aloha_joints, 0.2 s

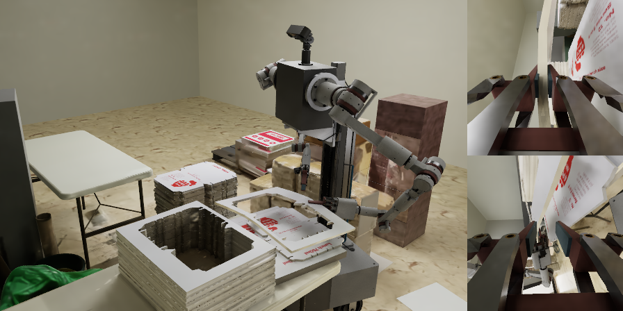R joints 66 -77 -146 -104 -7 6 83, 51 135 155, 50 82 -28, -13 -25 -96, 31. L joints -39 -47 146 -90 147 88 -51, 104 303 146, 92 -37 13, 13 -1 -99, 9. Camera 973 1746 973, -31 -89 -34, -94 33 0
[-0.684, -0.814, 2.556, -1.573, 2.559, 1.531, -0.884, 0.12, 1.147, -1.348, -2.540, -1.819, -0.125, 0.111, 1.443, 0.39]

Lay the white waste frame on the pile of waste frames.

[-0.661, -0.715, 2.538, -1.762, 2.515, 1.491, -0.802, 0.00, 1.049, -1.354, -2.453, -1.598, -0.182, -0.292, 1.458, 0.41]
